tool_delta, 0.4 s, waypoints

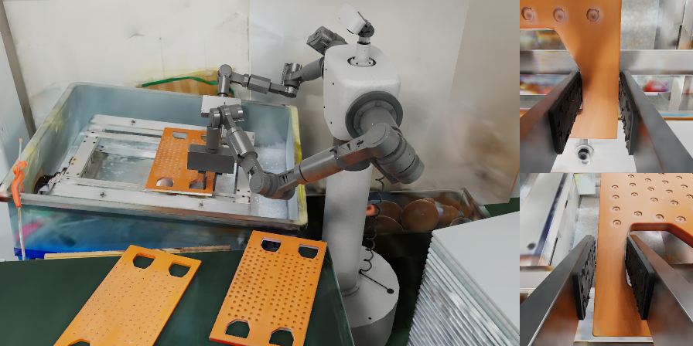R -175 1185 2014, -8 57 -82, -99 -10 2, 21. L -185 1190 1652, -11 99 11, 99 11 -2, 26. Camera 1180, 0 56 83, 100 0 0

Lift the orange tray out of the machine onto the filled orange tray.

R585495484499501497479 L472497419502501499474
